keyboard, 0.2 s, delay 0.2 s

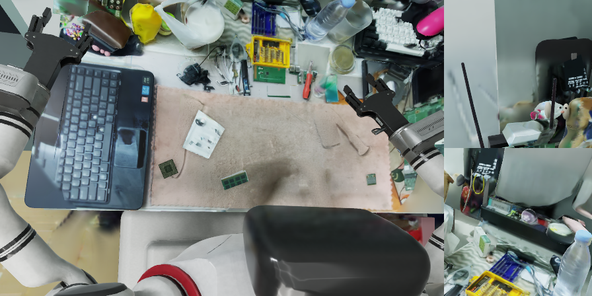R 490 665 246, -34 44 83, 87 -19 46, 53. L -128 625 298, 26 25 93, 96 2 -28, 63. Camera 858, 24 96 13, 97 -24 0

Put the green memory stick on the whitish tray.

R> a20 f11 s14 k2 q5 l5 x1
